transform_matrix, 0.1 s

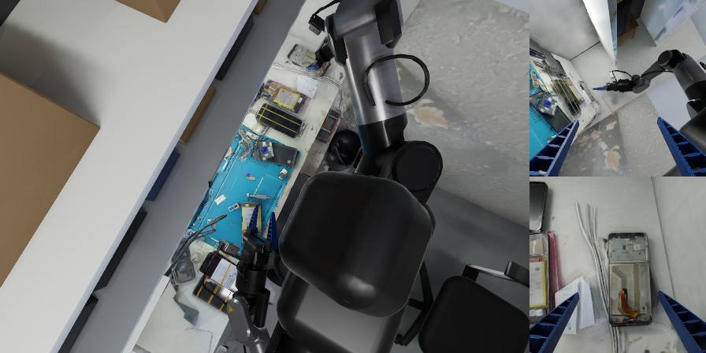R 273 -625 86, 43 -6 -90, -11 -99 1, 101. L 186 -13 206, 30 -94 17, -50 0 86, 97. Camera 180 -3 940, 7 -14 -99, -89 -45 0
right matrix: 0.895 -0.108 0.432 0.273 -0.093 -0.994 -0.056 -0.625 0.435 0.010 -0.900 0.086; gripper: 0.101
left matrix: 0.811 -0.504 0.297 0.186 0.344 0.000 -0.939 -0.013 0.474 0.863 0.174 0.206; gripper: 0.097

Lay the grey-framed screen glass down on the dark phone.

done
